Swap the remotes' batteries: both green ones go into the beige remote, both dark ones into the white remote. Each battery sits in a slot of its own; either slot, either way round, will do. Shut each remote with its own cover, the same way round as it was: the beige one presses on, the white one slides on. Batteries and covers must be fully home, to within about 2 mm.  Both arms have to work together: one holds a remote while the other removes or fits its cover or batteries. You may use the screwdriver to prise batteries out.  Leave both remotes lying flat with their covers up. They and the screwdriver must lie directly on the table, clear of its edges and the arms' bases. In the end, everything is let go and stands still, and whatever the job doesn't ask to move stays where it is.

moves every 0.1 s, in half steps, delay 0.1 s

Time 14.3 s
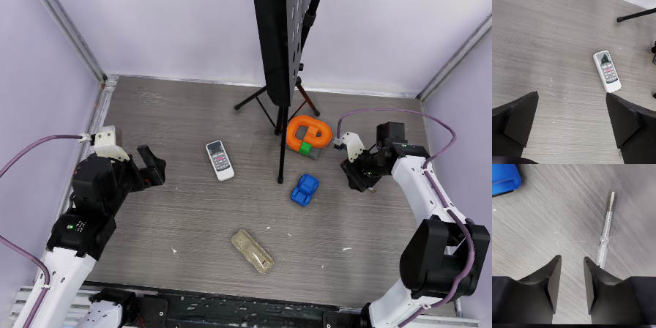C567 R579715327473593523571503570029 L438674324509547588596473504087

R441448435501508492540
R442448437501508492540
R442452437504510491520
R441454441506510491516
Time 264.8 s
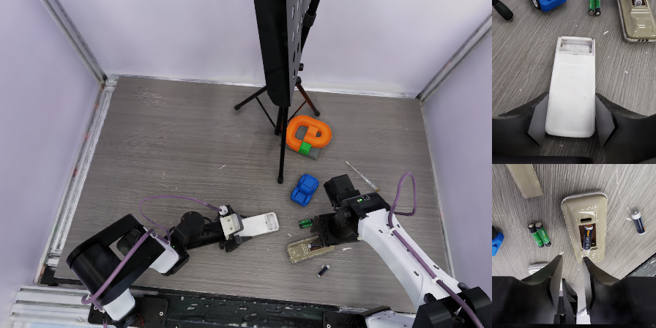C567 R550715286499600499511499401027 L503724295592529528530498405055

R485484483502512502500 L487518506499494508490
R483486483502512502500 L487518506499494508490
R483488481501510504500 L487518506499494508490
R483488483503510505500 L487518506499494508490
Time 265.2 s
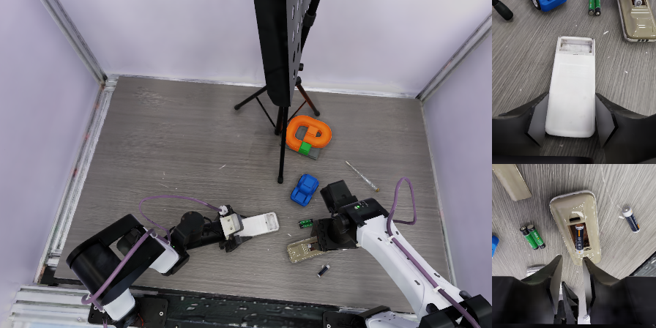C567 R550715284502600499506499400027 L503724295592529528530498405055

R484486489503508505500 L487520506498494510490
R483484495503506507500 L487520506498494510490
R484480501503504509500 L487520506499494508490
R484480501503502509500 L487520506499494508490
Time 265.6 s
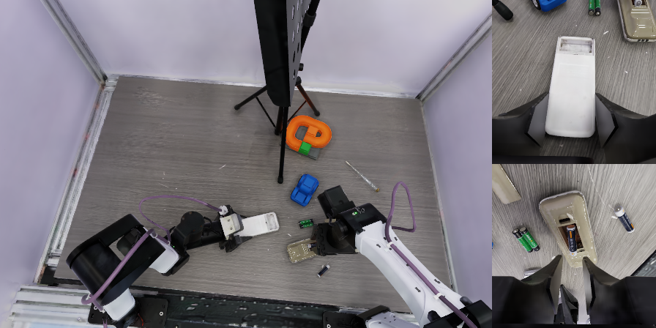C567 R550716282504600499502499400027 L503724295592529528530498405055

R484480501503502509500 L487518506499494508490
R484480501502500511500 L487520506499494508490
R484482499502500511500 L487520506499494508490
R486486500501500508500 L487520506499494508490
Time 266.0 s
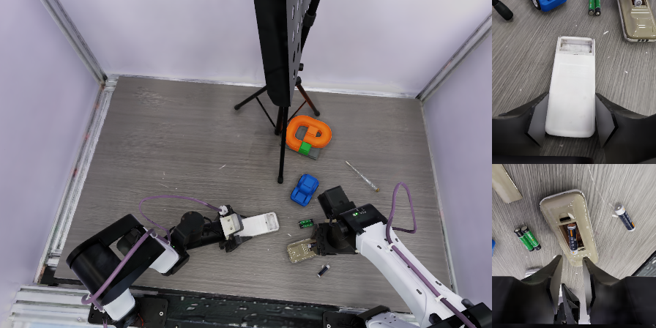C567 R550715282504600500501500400027 L503724295592529528530498405055

R488490500499500506500 L487518506498494510490
R489494502 L487518506499494508490
R493494505 L487520506499494508490
R495496507 L487520506499494508490
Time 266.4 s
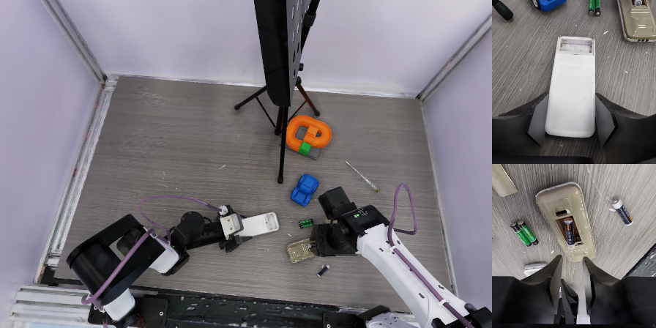C567 R548714281501600500501500400027 L503724295592529528530498405055

R497498506 L487518506499494508490
L487518506499494508490
L487520506499494508490
L487518506499494508490
L487520506498494510490
L487520506498494510490
L487520506498494510490
L487520506499494508490
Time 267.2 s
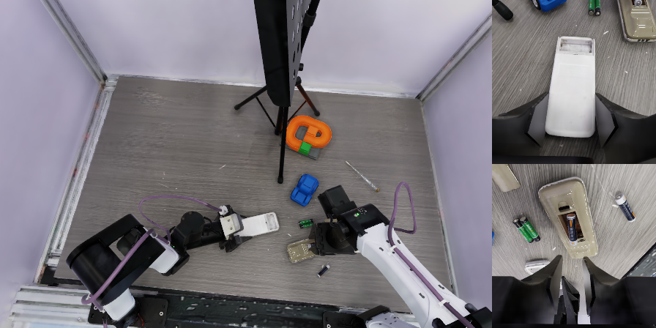C567 R548713281500600500501500400027 L503724295592529528530498405055

L487518506499494508490
L487520506499494508490
L487520506499494508490
R504508503500498500500 L487518506499494508490
R506516503500496500500 L487520506498494510490
R506524503502494500500 L487518506499494508490
R506528503502492500500 L487520506499494508490
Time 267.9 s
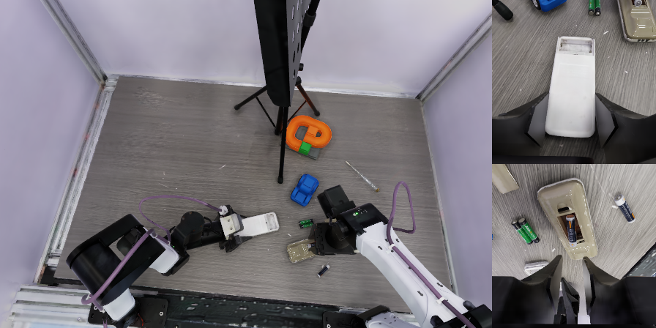C567 R548714282500600499501499400027 L503724295592529528530498405055

R504528499502490500500 L487520506498494510490
R507530493498492500500 L487520506499494508490
R508530491498494500500 L487518506499494508490
R508528491 L487518506499494508490
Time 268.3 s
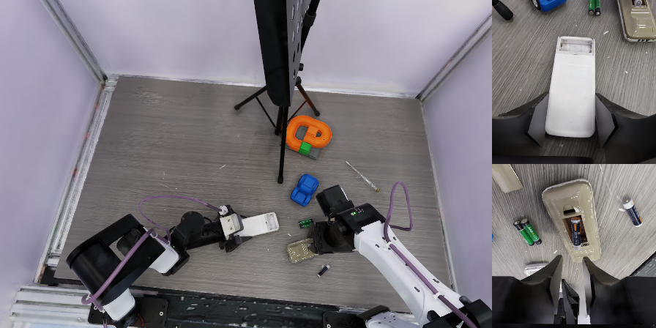C567 R547716283500600501504501400027 L503724295592529528530498405055

R508528491 L487520506499494508490
R508528491 L487520506499494508490
R508528491 L487520506498494510490
R508526491 L487518506499494508490
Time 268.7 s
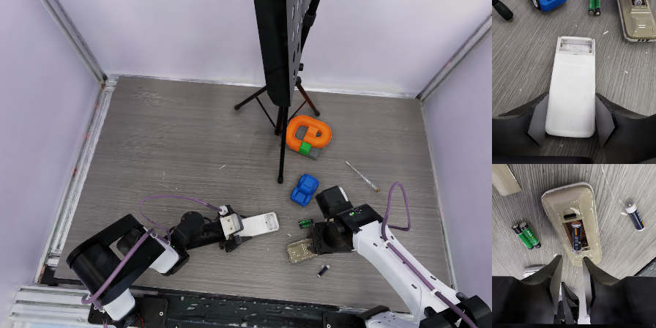C567 R547718283500600501504501400027 L503724295592529528530498405055

R508520491 L487518506499494508490
R508518491 L487518506499494508490
R508516489 L487518506499494508490
R508516489498496500474 L487520506498494510490
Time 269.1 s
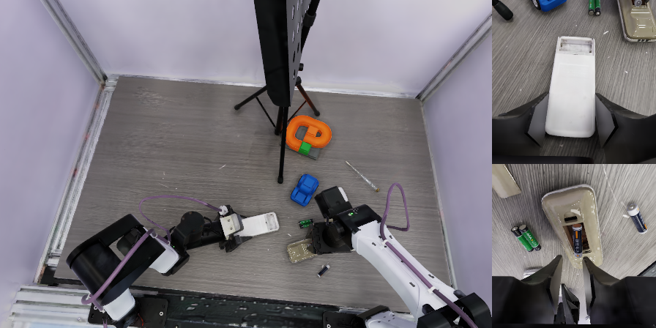C567 R547719283500600501504501400027 L503724295592529528530498405055

R508516487498496500474 L487518506499494508490
R508512489498498500483 L487520506499494508490
R508512491498498498493 L487520506499494508490
R507512493498498498494 L487520506498494510490
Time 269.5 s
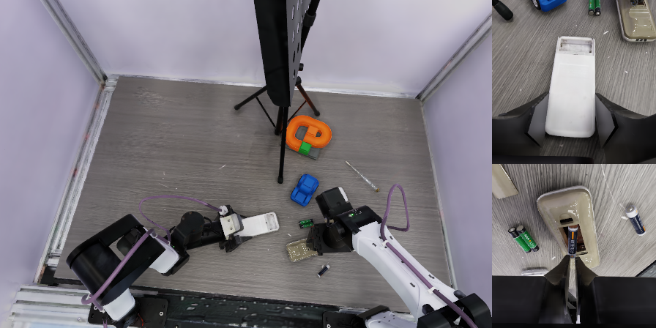C567 R547719282499600501505501400007 L503724295592529528530498405055

R507512493498500498494 L487518506499494508490
R507512493 L487520506499494508490
R507512493 L487520506499494508490
R508512491 L487518506499494508490
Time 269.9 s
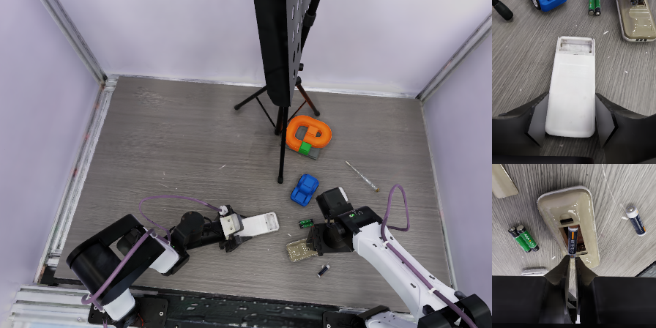C567 R547719282498600501506501400007 L503724295592529528530498405055

R508512491 L487518506499494508490
R508512491 L487520506499494508490
R508512491 L487520506499494508490
R508512491 L487518506499494508490
R508512491 L487518506499494508490
R508512491 L487518506499494508490
R508512491 L487520506498494510490
R508512491 L487518506499494508490
R508512491 L487518506499494508490
R508510491 L487520506499494508490
R505506497498500498514 L487520506499494508490
R500500500500500500514 L487520506498494510490
R500500500500500500512 L487518506499494508490
L487520506499494508490
R498500502 L487520506499494508490
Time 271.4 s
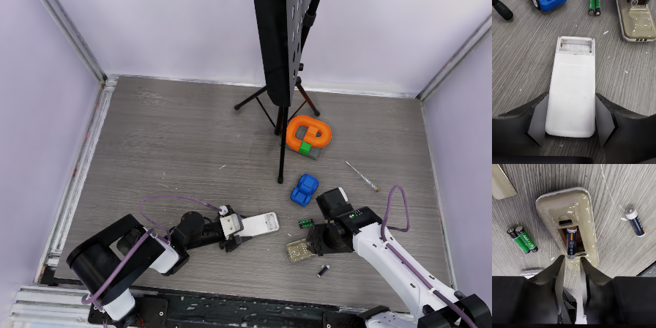C567 R547719282498600501506501400020 L503724295592529528530498405055

R498502502 L487518506499494508490
R498504502500498498500 L487520506499494508490
R498506500 L487518506499494508490
R498508500498500498500 L487520506499494508490
R500510500499500496500 L487518506499494508490
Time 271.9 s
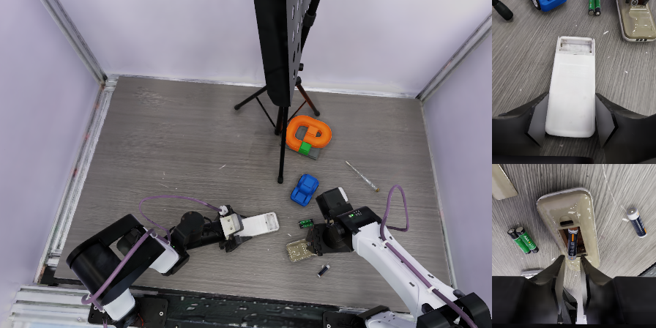C567 R547720282498600501506501400020 L503724295592529528530498405055

R500508500 L487520506498494510490
R500504500 L487518506499494508490
R500504500 L487520506499494508490
R500504500 L487518506499494508490
R500504500 L487520506498494510490
R500504500 L487518506499494508490
R500504500 L487520506498494510490
R500504500 L487518506499494508490
R500504500 L487520506499494508490
R500504500 L487518506499494508490
R500504500 L487518506499494508490
R500504500 L487518506499494508490
R500504500 L487520506499494508490
R500504500 L487520506499494508490
R500504500 L487518506499494508490
R500504500 L487520506498494510490
R500504500 L487520506498494510490
R502502500500502500500 L487518506499494508490
R504498501 L487520506499494508490
R504498501 L487520506499494508490
L487518506499494508490
L487518506499494508490
L487518506499494508490
R502498500500502500488 L487520506498494510490
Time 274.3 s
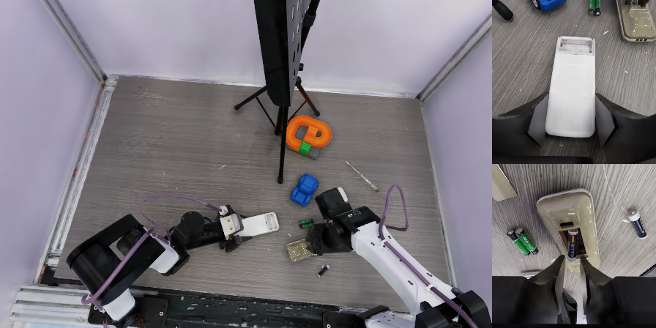C567 R547720282499600501506501400020 L503724295592529528530498405055

R502498500500502500488 L487518506499494508490
R504498503500502500491 L487520506499494508490
R503498507 L487520506499494508490
R503498507 L487520506499494508490
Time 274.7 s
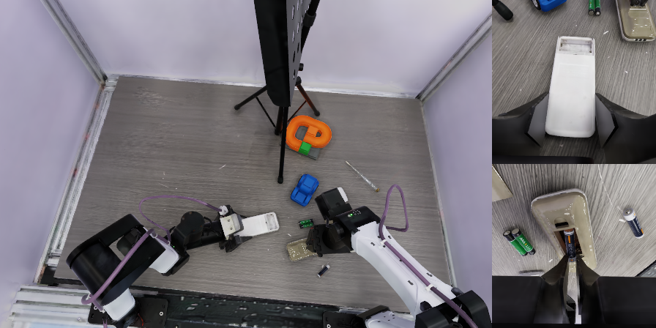C567 R547720282499600499506499400010 L503724295592529528530498405055

R501498506 L487518506499494508490
R501498506 L487518506499494508490
R501498504 L487520506499494508490
R501498504 L487518506499494508490
R501498504 L487520506498494510490
R501498504 L487520506499494508490
R501498504 L487518506499494508490
L487518506499494508490
L487518506499494508490
L487520506499494508490
L487520506499494508490
L487520506499494508490
L487518506499494508490
L487518506499494508490
L487518506499494508490
L487520506499494508490
L487520506499494508490
L487518506499494508490
L487518506499494508490
L487518506499494508490
L487518506499494508490
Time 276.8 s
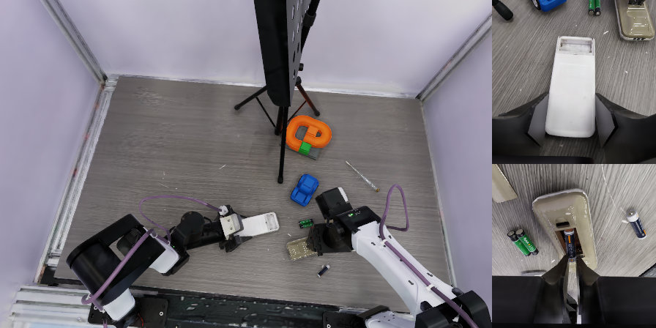C567 R547720283499600500506500400010 L503724295592529528530498405055

R498496498 L487518506499494508490
R499490496 L487520506499494508490
R499482496 L487520506498494510490
R499474496 L487518506499494508490
R499460494 L487520506499494508490
R500450490 L487518506499494508490
R503458484 L487518506499494508490
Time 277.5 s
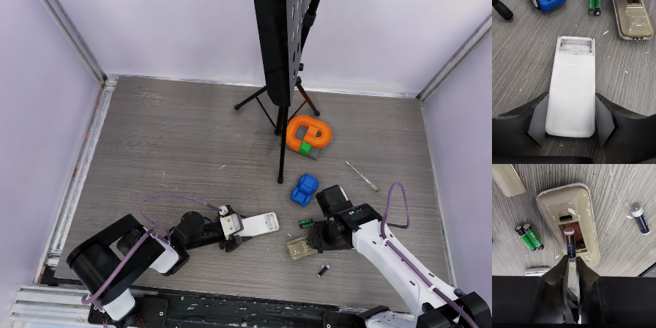C567 R547718284499600502506502400010 L503724295592529528530498405055

R504470480 L487518506499494508490
R504486476494500501500 L487518506499494508490
R504490478494500501500 L487518506499494508490
R501492482 L487520506499494508490
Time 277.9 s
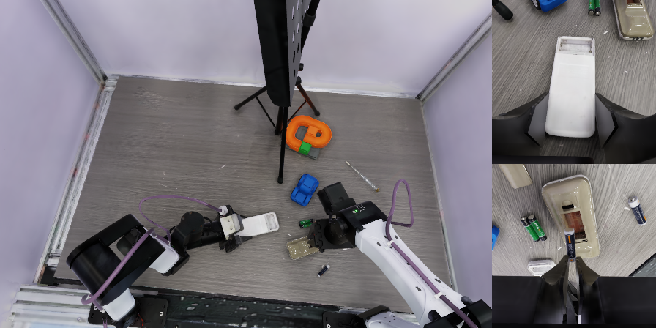C567 R547714284499600502506502400010 L503724295592529528530498405055

R501492484 L487520506499494508490
R500492486 L487518506499494508490
R498494489 L487518506499494508490
R497498493 L487520506498494510490
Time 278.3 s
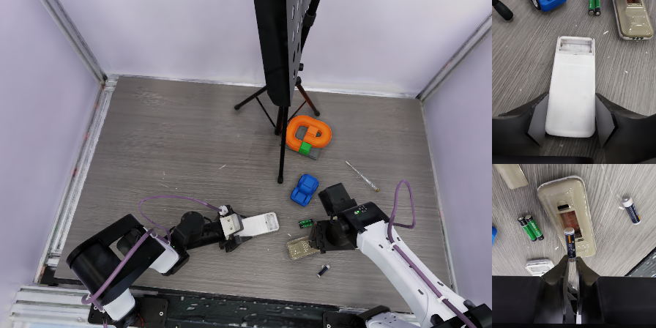C567 R548713283500600501505501400010 L503724295592529528530498405055

R497500495 L487518506499494508490
R496500497 L487520506499494508490
R496500499 L487520506499494508490
L487518506499494508490
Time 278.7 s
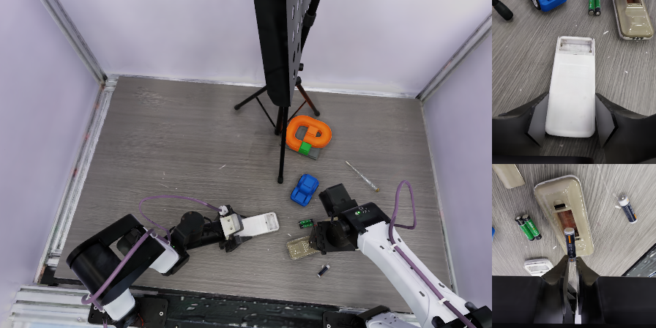C567 R548713282499600500505500400010 L503724295592529528530498405055

L487518506499494508490
L487518506499494508490
L487520506498494510490
R491496505500484500500 L487520506499494508490
R483492505500468500500 L487518506499494508490
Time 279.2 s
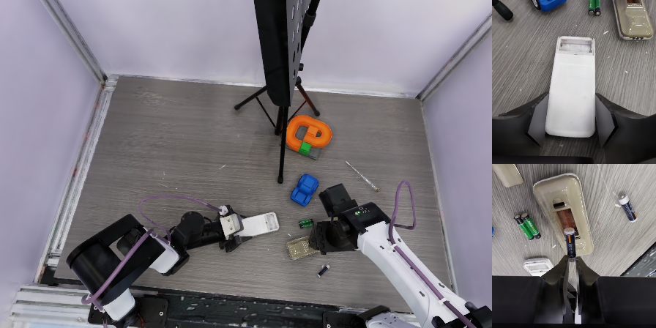C567 R547713282499600500506500400010 L503724295592529528530498405055

R474492510500452500500 L487518506499494508490
R472496511498444498500 L487520506499494508490
R468504507496440497500 L487520506498494510490
R470506507496438497500 L487520506499494508490
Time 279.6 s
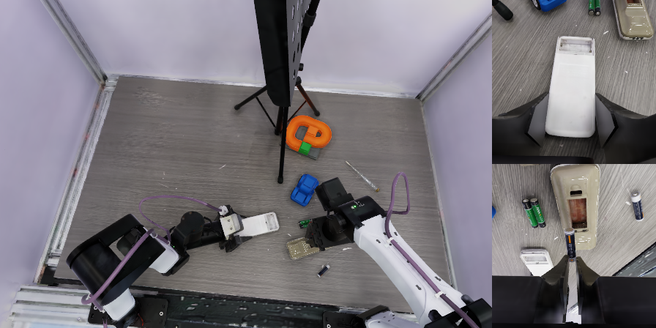C567 R544711285498600501523502403010 L503724295592529528530498405055

R470506507498438498500 L487520506499494508490
R470506509498438498500 L487518506499494508490
R470506509498436498500 L487518506499494508490
R470508509498436498500 L487518506499494508490
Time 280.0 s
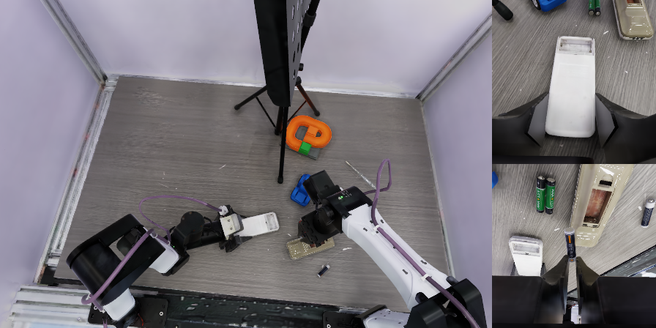C567 R540711286498600500548501412010 L503724295592529528530498405055

R472510509498436498500 L487520506499494508490
R472510507500436498500 L487520506499494508490
R472510507500436498500 L487518506499494508490
R472510509500436498500 L487518506499494508490
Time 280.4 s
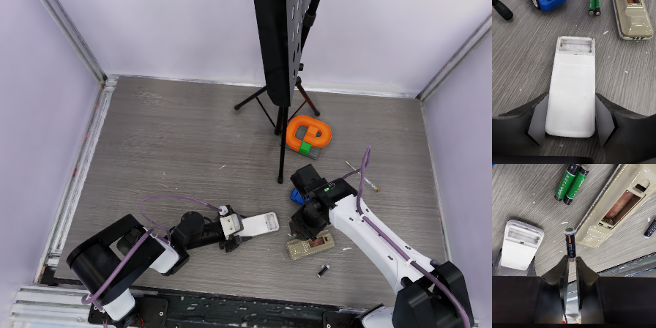C567 R535711288498600500570501429010 L503724295592529528530498405055

R472512511500438498500 L487518506499494508490
R471514513501438496500 L487520506499494508490
R474514512501438496500 L487520506499494508490
R474514512501436496500 L487518506499494508490
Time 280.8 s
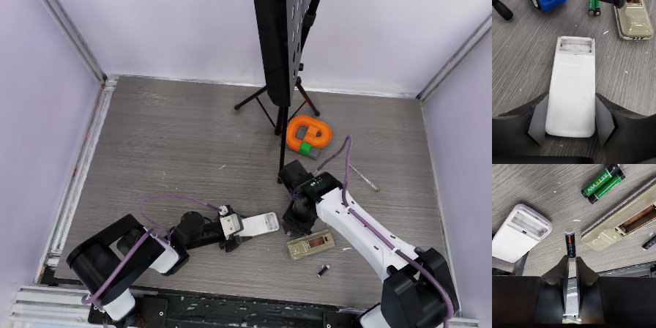C567 R531712290498600500587502450010 L503724295592529528530498405055

R476516512501436496500 L487518506499494508490
R476516512501438496500 L487518506499494508490
R484516509501452496500 L487518506499494508490
R486514508501456496500 L487520506499494508490
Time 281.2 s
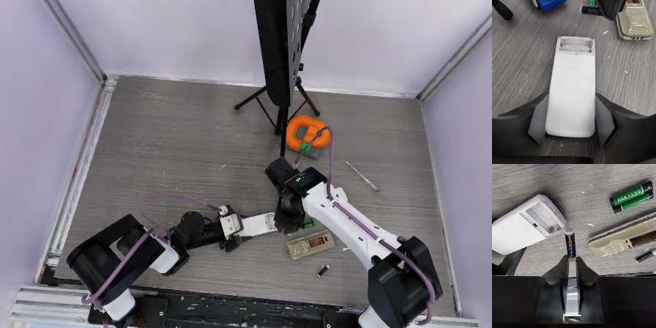C567 R526713292498600500597502476010 L503724295592529528530498405055

R488514508501460496500 L487520506498494510490
R484514509501460496500 L487518506499494508490
R484518509501458496500 L487518506499494508490
R486522508501458496500 L487518506499494508490
